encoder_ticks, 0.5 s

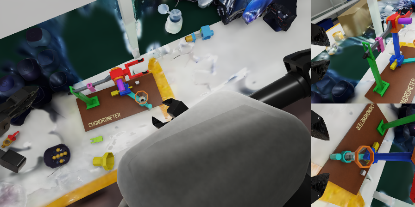R joints -56 -52 114 -136 -70 7 -59, 267 -22 85, 57 41 -71, 58 -81 0, 65. L joints 41 68 42 -110 -37 -46 -22, 419 326 270, 58 -55 -60, -20 61 -76, 26. Camera 145 34 873, 19 -7 -98, -34 -94 0
1415,1454,3350,498,1256,2128,1376,65,2519,2820,2530,795,1623,1524,1792,26

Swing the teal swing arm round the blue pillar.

1425,1480,3344,541,1259,2115,1393,32,2519,2820,2530,795,1623,1524,1792,27
